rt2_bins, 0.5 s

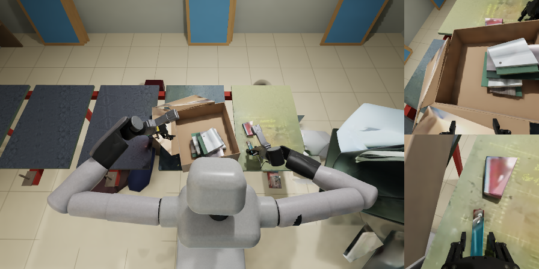R 385 -220 19, 50 19 -85, 34 -94 -1, 42. L 414 219 185, 43 -42 -80, -89 -36 -29, 70. Camera -112 46 1099, 48 1 -88, 1 -100 -1

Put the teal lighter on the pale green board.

0 127 127 214 128 129 128 2 128 128 128 128 128 128 0
